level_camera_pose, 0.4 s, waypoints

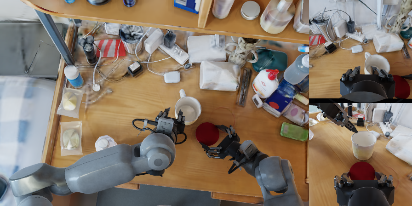R 186 1300 234, -50 72 48, 69 -1 73, 81. L 66 1229 303, 19 76 62, 97 -6 -23, 35. Camera 1330, 0 97 26, 100 0 0
R546825309450572548569499573081 L517807326519576562597494477035

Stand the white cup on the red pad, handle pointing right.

R527827291442572538555500584068 L518815332519576562597495477000
